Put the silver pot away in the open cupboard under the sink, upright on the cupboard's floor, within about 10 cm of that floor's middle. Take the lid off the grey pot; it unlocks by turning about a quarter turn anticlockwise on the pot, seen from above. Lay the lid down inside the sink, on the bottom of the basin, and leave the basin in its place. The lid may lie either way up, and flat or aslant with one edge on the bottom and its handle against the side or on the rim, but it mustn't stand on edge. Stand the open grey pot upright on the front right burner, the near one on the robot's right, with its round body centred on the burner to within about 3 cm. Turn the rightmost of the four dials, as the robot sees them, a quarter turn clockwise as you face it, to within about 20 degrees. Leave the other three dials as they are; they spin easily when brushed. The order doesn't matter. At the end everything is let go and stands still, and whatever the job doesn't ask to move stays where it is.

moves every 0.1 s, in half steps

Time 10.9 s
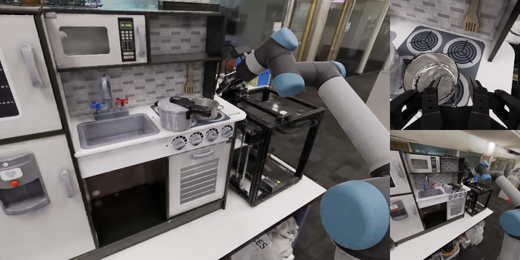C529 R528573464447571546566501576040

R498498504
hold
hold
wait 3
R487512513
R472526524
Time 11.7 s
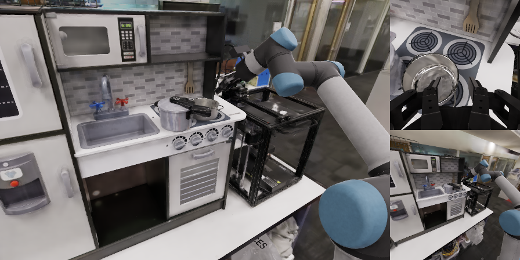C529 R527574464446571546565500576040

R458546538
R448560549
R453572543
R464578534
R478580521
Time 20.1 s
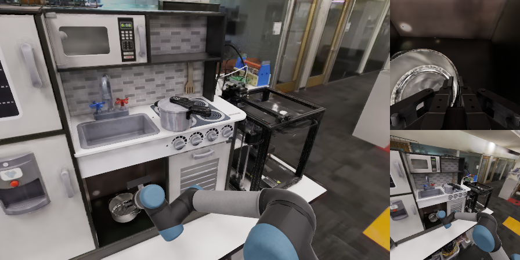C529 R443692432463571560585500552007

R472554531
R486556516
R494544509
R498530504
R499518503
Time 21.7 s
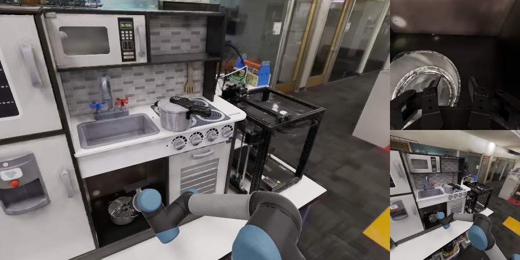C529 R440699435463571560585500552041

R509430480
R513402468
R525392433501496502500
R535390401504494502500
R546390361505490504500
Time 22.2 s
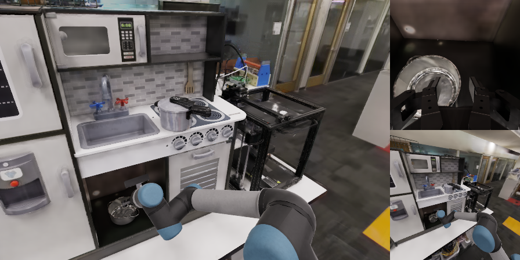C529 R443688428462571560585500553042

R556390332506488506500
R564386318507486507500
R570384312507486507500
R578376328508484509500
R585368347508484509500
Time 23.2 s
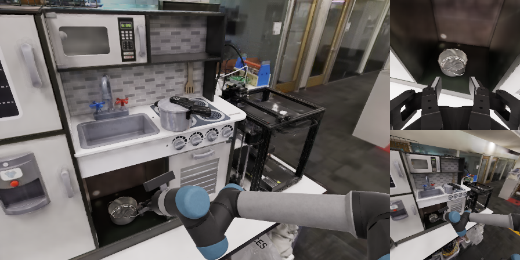C529 R467649392447563557574502567042

R630306521510476513500
R632304532510476513500
R634302535510476513500
R635302537512476512500
R635300537511478510500
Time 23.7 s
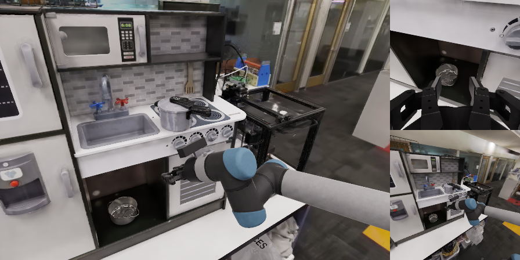C529 R486620397437557553566503575042

R635300537512478512500
R633296538512478512500
R633296538512476512500
R633296538512476512500
R622310545512476512500
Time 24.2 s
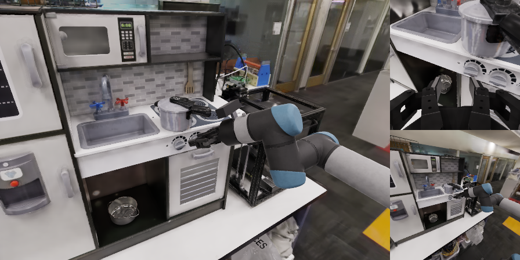C529 R505591404428550547556502583042

R611326554510478513500
R587352576510478513500
R567376597510478513500
R548404597509480511500
R533428592508482509500
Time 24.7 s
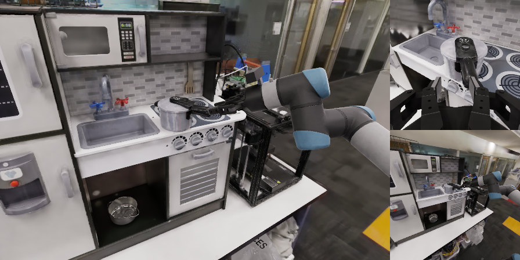C529 R517571416420544541546501589042

R522454566506488506500
R512470542505492504500
R506484522
R504490510
R502494503
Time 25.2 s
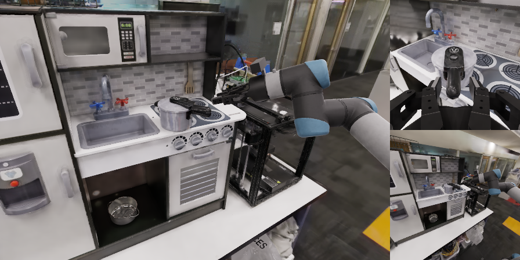C529 R520567423417541538542500591042

R500496500
R499496498
hold
hold
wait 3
R488512503500500500510
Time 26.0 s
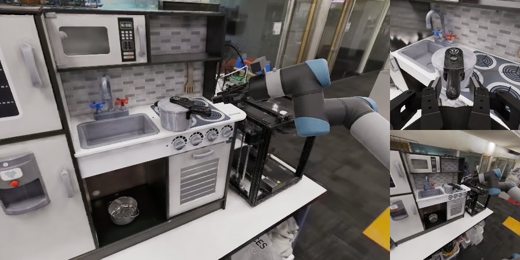C529 R519566423417541538542500591042

R475524508500500500510
R458540516500502500510
R446552524500502500510
R439562526500502500505
R433568529
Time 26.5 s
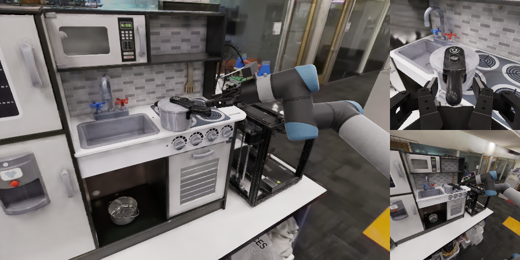C529 R513571426417540539542500591052

R437566527
R440562525
R458548519
R471534513
R484522508
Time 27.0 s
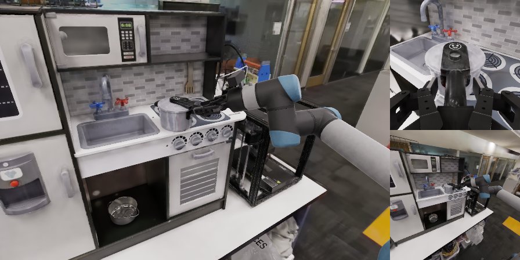C529 R506578429417540539543499590052

R491514505
R497512502
R499510503
R499508503
R501506502
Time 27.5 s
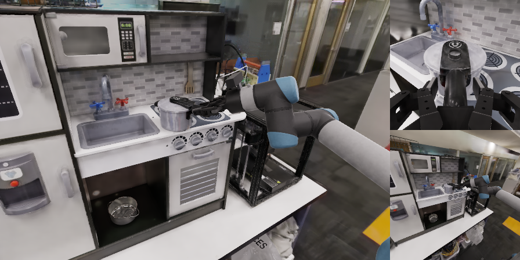C529 R505579429417540539543500590052

hold
hold
hold
hold
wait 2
R500498500500500500460
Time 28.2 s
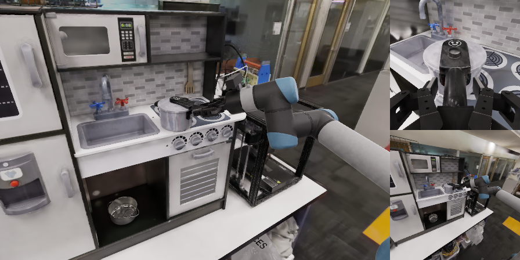C529 R505580429417541539543500590052

R500498500500500500460
R500498500500500500460
hold
R500496500500500500460
R500496500500500500470
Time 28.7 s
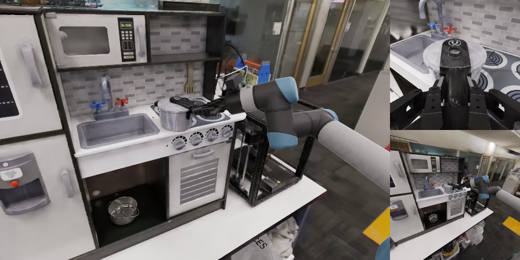C529 R505580429417541539543500590029

R500486500500500500471
R500476500500500500471
R500468500500500500471
R500464500
R500470500
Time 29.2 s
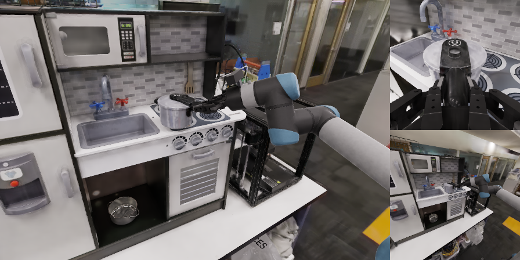C529 R505577429417541539543500590029

R500480500
R498488501
R498494501
hold
hold
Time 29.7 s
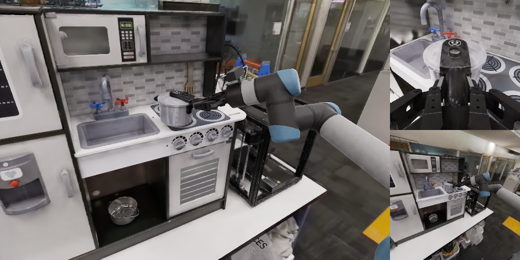C529 R505575429417541539543500590029

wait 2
R504500500500510500490
R507502500500520500490
R516502499500544500490
R524502497500562500490
R529500498500582500490
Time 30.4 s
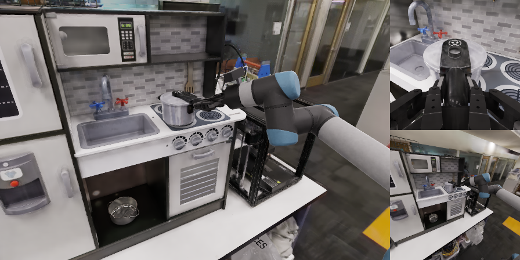C529 R506575430425542551556500583029

R533498501501596502490
R532496506501604502490
R531496512503608501490
R527496521503610501490
R522494529503612501490
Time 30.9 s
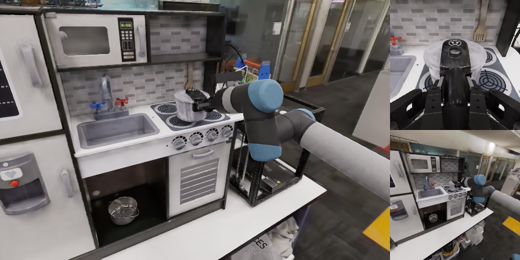C529 R510576433461542582590500543029

R519496538503612501490
R514496545503612501490
R510498548503604501490
R509498549504594500490
R505504539504572500490
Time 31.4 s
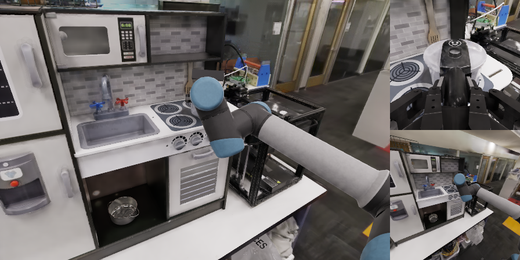C529 R513576440511542590599500488029

R503510528503552498490
R502520518503532498490
R499530510502518499490
R500526504500510500490
R499520503
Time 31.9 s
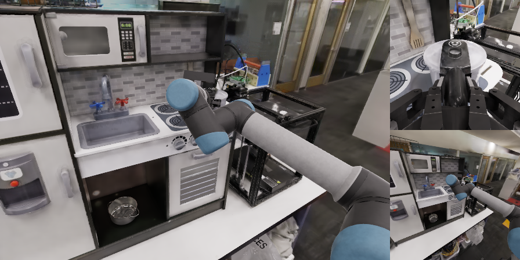C529 R513578443527541587596500471029

R500514500
R500510500
R500508500
R500508500
R500508500
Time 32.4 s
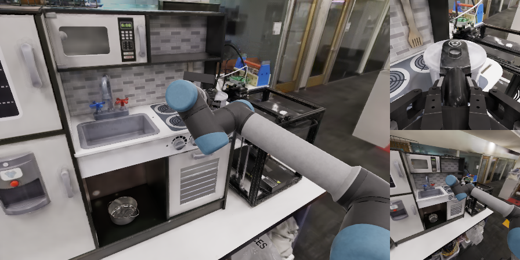C529 R513579443527541587595500470029

R500506500
hold
hold
hold
hold
hold
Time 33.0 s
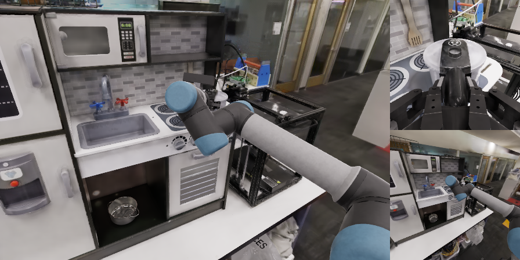C529 R513580443527541587595500470029

R500498500500500500514
R500498500500500500506
R500480500500500500506
R498462501500500500506
R500462500500496500506
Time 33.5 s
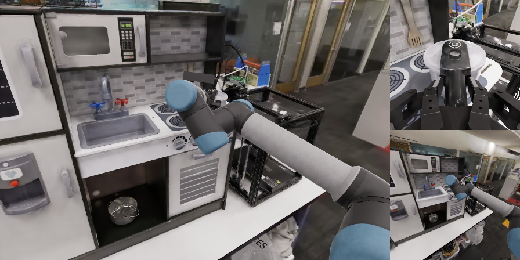C529 R513578443528541587595500470037

R503468498500494500500
R508480498500488500500
R512488497501486502500
R516488495501482502500
R518490496503482501500
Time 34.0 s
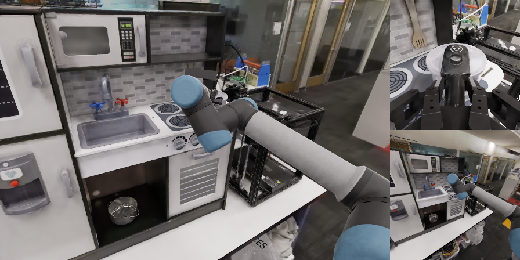C529 R513576443522542588597499476035

R520490495503478501500
R523490495503476501500
R527490495501470502500
R532490495501466502500
R545490496501448502500
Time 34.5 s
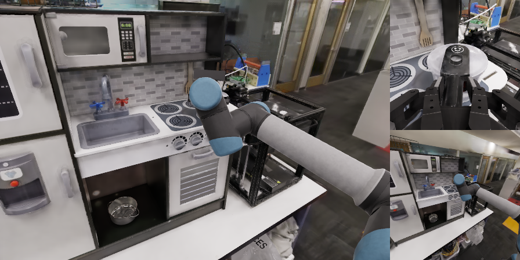C529 R516576442510542590599499490035

R556490499501434502500
R568490503501416502500
R575490508503404501500
R579488515504396502500
R580488519506390501500
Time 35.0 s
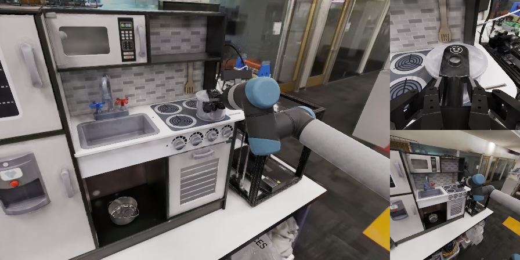C529 R525577445471543585595500532035

R575486527506388501500
R573486535504386502500
R568486543504386502500
R565486552503384505500
R556486557503390505500
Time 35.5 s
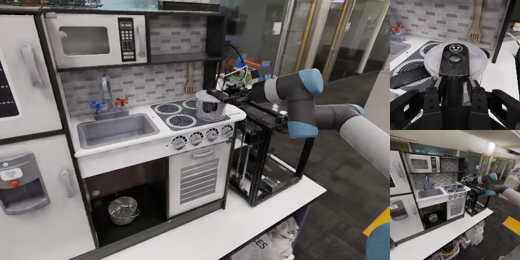C529 R535577451429544555561500579035

R548486560502396508500
R538486554502416508500
R528488546502432508500
R520490532502456508500
R513492520503474505500
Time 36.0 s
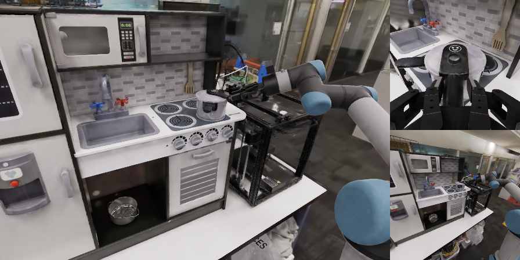C529 R540577458411542520522501597035

R507492512502486503500
R504494507501494502500
R503494505
R504494502
R504496502
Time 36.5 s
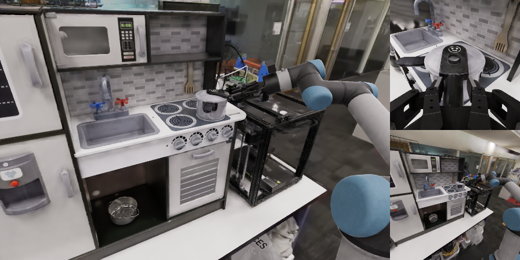C529 R540576459410541516518501598035

R503496501
hold
hold
hold
hold
R497502499500500500465
